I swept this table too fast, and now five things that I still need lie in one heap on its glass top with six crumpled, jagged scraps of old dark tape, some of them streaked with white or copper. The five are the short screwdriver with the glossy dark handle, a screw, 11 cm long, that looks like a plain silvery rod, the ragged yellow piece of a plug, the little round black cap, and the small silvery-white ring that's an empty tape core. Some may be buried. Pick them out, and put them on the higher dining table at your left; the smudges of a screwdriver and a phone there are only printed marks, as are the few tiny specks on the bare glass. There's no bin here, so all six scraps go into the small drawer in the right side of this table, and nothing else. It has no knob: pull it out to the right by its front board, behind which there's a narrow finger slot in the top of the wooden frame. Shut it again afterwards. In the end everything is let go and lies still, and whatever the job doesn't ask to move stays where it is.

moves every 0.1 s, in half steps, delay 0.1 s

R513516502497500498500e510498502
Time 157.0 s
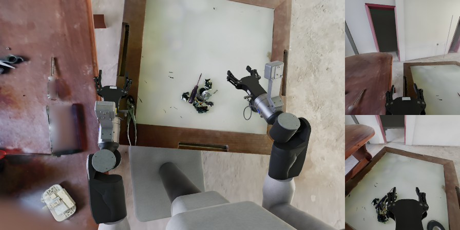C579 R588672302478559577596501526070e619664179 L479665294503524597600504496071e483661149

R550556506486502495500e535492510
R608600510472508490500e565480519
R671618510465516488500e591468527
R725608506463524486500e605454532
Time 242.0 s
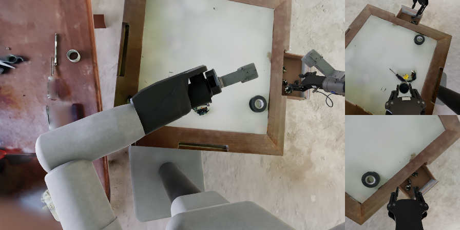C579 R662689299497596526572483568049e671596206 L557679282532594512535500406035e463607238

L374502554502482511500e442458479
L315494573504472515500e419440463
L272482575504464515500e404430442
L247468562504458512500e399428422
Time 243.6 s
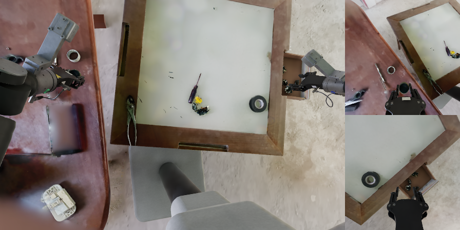C579 R662689299497596526572483568049e670596208 L451666290517594530587500450035e424585193

hold
R456508503498488499500e495502514
R342532499490456500500e479512551
R201556471482416505500e456528594
R279542467487440505500e467522567
R257542422486432510500e455532571
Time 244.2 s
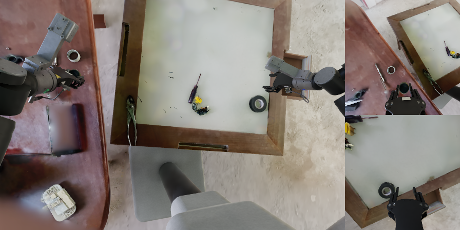C579 R628695297489598518544489589049e665599218 L451666290517594530587500450035e424585193

R198542369485410511500e432550587
R264528388486434512500e448540564
R333514390491450513500e455536544
R370506406495458511500e463532532
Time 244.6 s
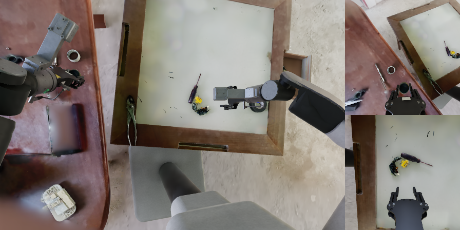C579 R582701277478598502499498600049e656606230 L451666290517594530587500450035e424585193

R410500430494472508500e472522522
R480502483497494500500
R497500498
hold
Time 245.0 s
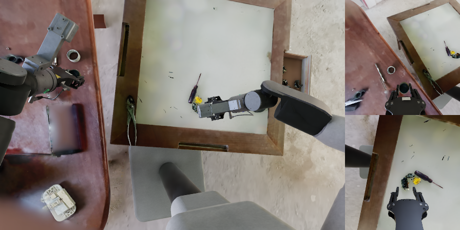C579 R569702267475597496484500599049e652609234 L451666290517594530587500450035e424585193

hold
hold
R497514498 L500518500
R495528497 L500536500
R496536495 L500548497
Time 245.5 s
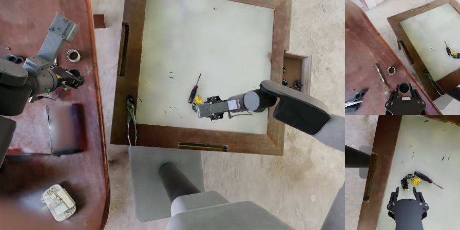C579 R568703268475597496484500599049e651610234 L451668291517594531587501450035e424585193

R497538493 L500550497
R499530494 L500546497
R499524494 L500544497
R500520497 L500532497
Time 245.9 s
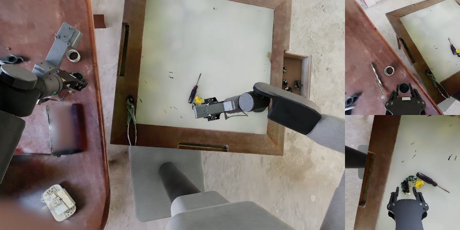C579 R567709267475597496484500599049e649613235 L451677291517594531587501450035e424587195

R498518496 L500524497
R500512497500500500495 L500512500498500499514
R500506497500500500495 L500506500498500499514
R501504498500500500490 L500502500500500500510
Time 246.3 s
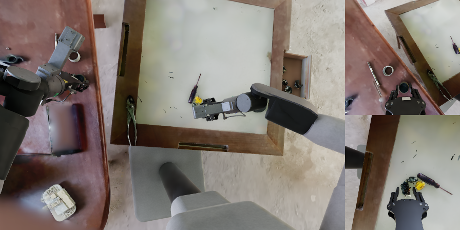C579 R567711267475597496484500599047e649614235 L450681290517594530587500450043e425588197

R501502498500500500490
R501502498500500500490
R501502498500500500490
R501502498500500500490
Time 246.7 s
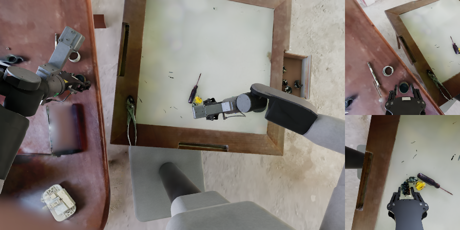C579 R567711267474597496485500599036e649614235 L451681290517594530587500450048e425588197

R501502498500500500495
R501500498500500500495
R501482498500500500495 L500470500
R501464498500500500505 L500438500
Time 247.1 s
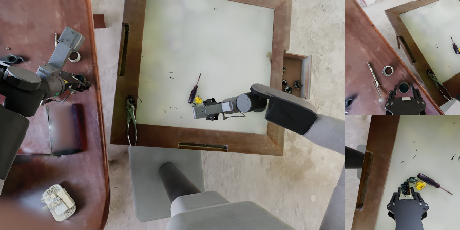C579 R567711266475597496485500599035e649613235 L450680290517594529587500450048e425588196

R505432506500502500500 L523408502508500496500
R510412510501504498500 L546396501515500493500
R542412520504518498500 L562398495519500491500
R573420524502532497500 L569402492520500489500
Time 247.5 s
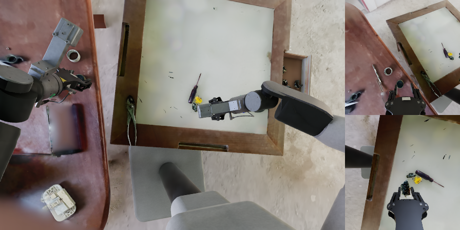C579 R569701266476597495486501599035e652609234 L454666289519593533587500451048e423586191

R570444522501528496500 L543442494512502494500
R543462515501518498500 L514478500
R528476510501512498500
R521480508501508498500 Le502486501
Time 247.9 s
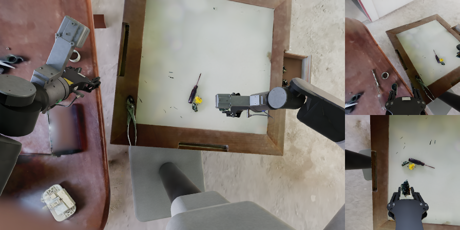C579 R582689270478598500505501600035e660603226 L463654288523588541587500450048e422586185

R515482506500506500500 Le502486501
R514486505500506500500
R512488504500506500500
R510488502500506500500
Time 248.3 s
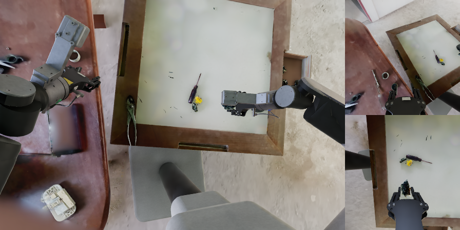C579 R586686271479598501510501600035e662602223 L463654288523588541587500450048e422585185

R511488505
R511488505501504498500
R507490505
R500494503
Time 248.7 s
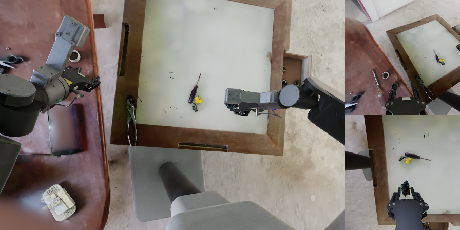C579 R588685271480598502513501599035e663601222 L463654288523588541587500450048e422585185

R499496502
R500496503
R500496503
hold
hold
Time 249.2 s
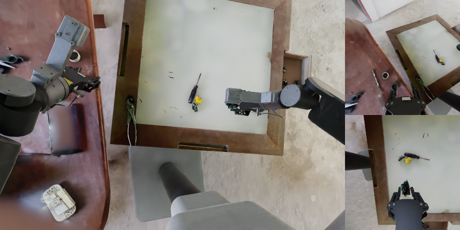C579 R588684271480598502513501599035e663601222 L463654288523588541587500450048e422584185

hold
R501500506500504503500e501500498
R511506522500512503500e501502498
R528514544500524503500e500502500
R544520563500536503500e500504500
R564526576499544502500e499504502
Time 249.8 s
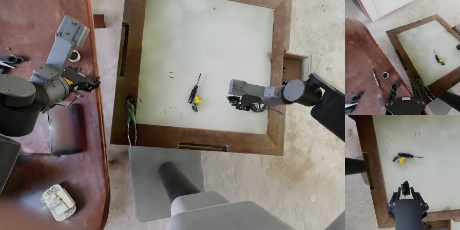C579 R590685276478597505522500598035e663601222 L463654288523588541587500450048e422584185

R584530589500554503500e499504502
R605532593502560501500e500504500
R629534591501564498500e500506500
R653534585503570495500e500506500
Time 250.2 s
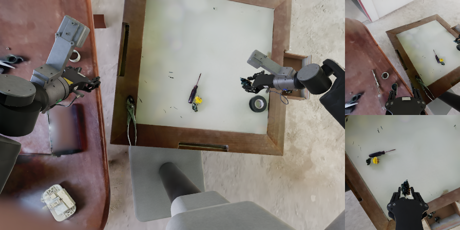C579 R610691297480597515561500579035e663601222 L463654288523588541587500450048e422584185

R666532573503572492500e500506500
R677528554501570491500e499506502
R680524536501568491500e499506502
R675518518500564490500e499504502
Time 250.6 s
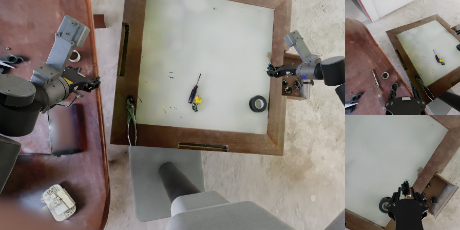C579 R644696311495597525592495538035e663602221 L463654288523588541587500450048e422584185

R665514501500558490500e499504502
R643510491500550490505e500504500
R617508482500542490505e500504500
R586504482499532494500e500504500
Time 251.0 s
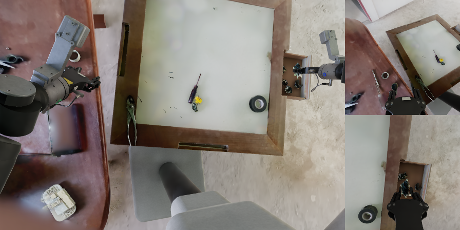C579 R673697312509596525599490502030e663603221 L463654288523588541587500450048e422584185

R551504487498518496505e500502500
R522502493500508497500e499502502
R501504498
R498504499
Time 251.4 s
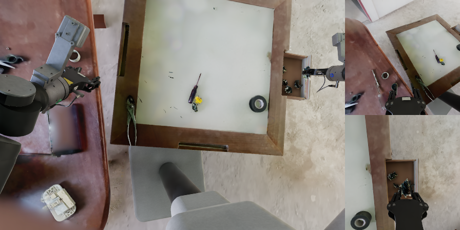C579 R685697310516596523598486487028e663603221 L463654288523588541587500450048e422584185

R500504497
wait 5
L503502502e501500506
L508508510499508504500e505494521
L519516521498516513500e512490542
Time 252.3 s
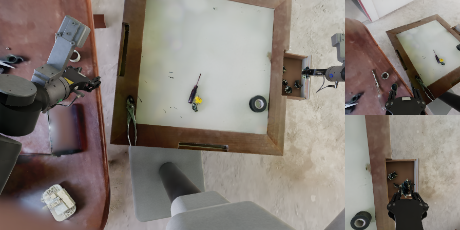C579 R685698310516596522598486487028e663603221 L464654289523589540586501449048e423584187

L531526532497522518500e518488564
L552536537495532518500e527490583
L570548539492538521500e539496598
L595558539492544521500e552508610
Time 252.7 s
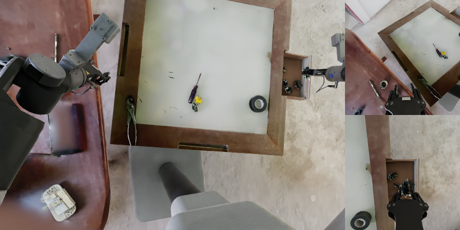C579 R685698310516596522598486487028e663603221 L471660295518592535574510434048e427582200

L619570532492550519500e564520614
L640582520489552516500e577536613
L660588505488554514500e591550608
L676592486488554511500e601562596
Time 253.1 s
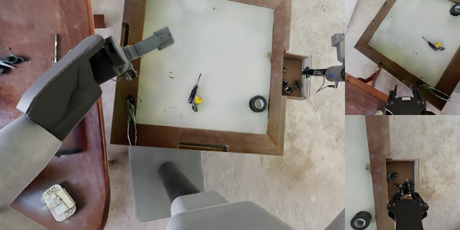C579 R685698310516596522598486487028e663603221 L496674302515596523543515411049e441587222

L681592465485552507500e607570580
L683586448486550502500e611574565
L674576436487546501500e607574546
L661564430488540499500e603570531
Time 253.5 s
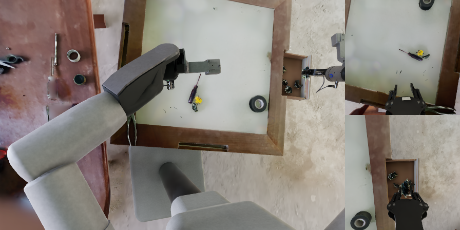C579 R685698310516596522598486487028e663603221 L532692295515598509506508401049e462600238

L641550431488532499500e592562518
L614536436490526498500e577550508
L586524448492518497500e555536502
L548514470496510499500e533522499
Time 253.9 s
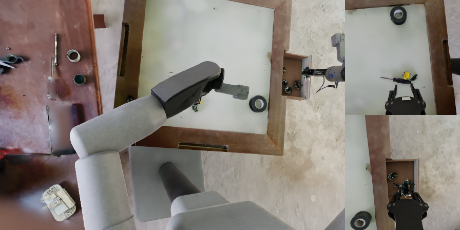C579 R685698310516596522598486487028e663603221 L558701281516599499483501401049e479611242

L521506488e513510499
hold
hold
hold
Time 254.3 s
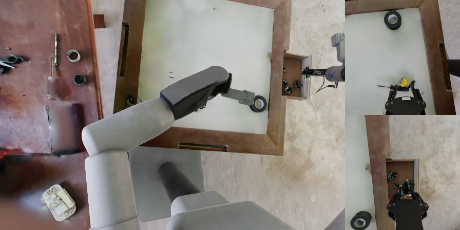C579 R685698310516596522598486487028e663604222 L562702279516599497480500402049e483614242

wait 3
R502522501 L500514500
R502544504 L500526500
R503558500 L500534500
R503560500 L500536500
R503560500 L498528499
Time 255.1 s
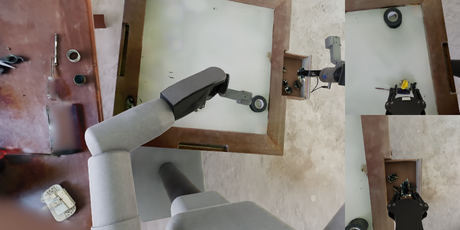C579 R685706311516596523598487487028e660607224 L563707279517599497481500402049e485616241

R503560500 L498522499
R503562500 L500518500
R503562500 L500518500
R501538498498500499514 L498512499500500500495
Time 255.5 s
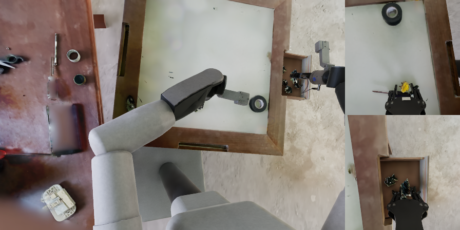C579 R685718311516596523598487487028e655613229 L563711279517599497481500402049e486618241

R500512497498500499514 L498506499500500500495
R502500501500500500509 L497502500500500500490
L497502500500500500490
L497502500500500500490
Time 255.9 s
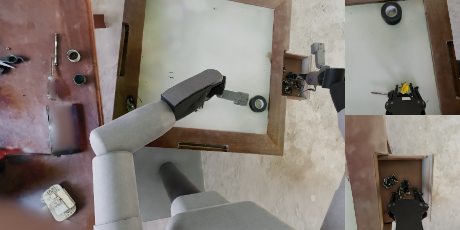C579 R685721311516596522598487487041e652616231 L563712279517598496481500402042e486619241

L497502500500500500490
L497502500500500500495
L497500500500500500495
R498476499 L498486499500500500495
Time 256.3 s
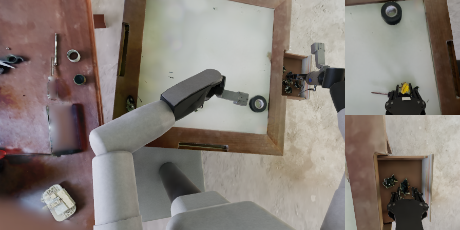C579 R685721311516596522598486487041e653615230 L563712279517598496480500402037e486618241

R497452498 L500470500500500500505
R499422502 L502444501
R497404500 L500426503
R485406497502486501509 L476418503502490497500
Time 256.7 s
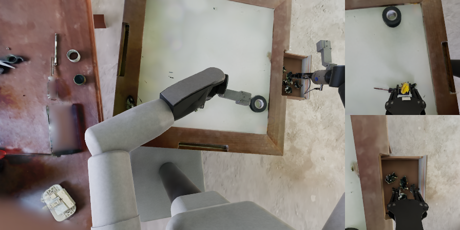C579 R685714310517596521598486487041e657611227 L562707278517599496481499402037e484616241

R473418493502474501509 L452416503502480494500
R471440489502474501506 L442430503501480491500
R476458488503478500500 L447442502503482492500
R481468489500482500500 L454454499502484494500
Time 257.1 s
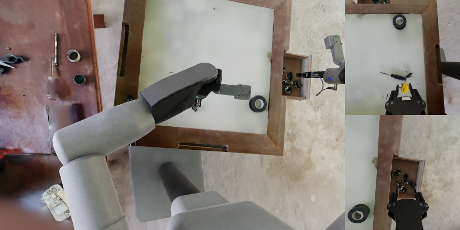C579 R681698308513596524599486502049e665602219 L554692278520598499491500400037e471610240

R487480494500490500500 L476470500501490496500
R491482496500492500500 L480476501501492496500
R490484493500490500500 L480474498501492496500
R491484496500490500500 L476476500501492496500
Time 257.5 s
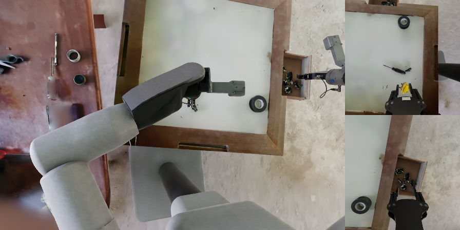C579 R677693306511596525598485513050e667599215 L546685278523597501501501400037e462609236

R492486494500492500500 L483480500501494496500
R493488495500494500500 L487484501501494498500
R495490497500496500500e503484495 L490486500501496498500
R495492497500496500500e502484497 L491486499500496497500
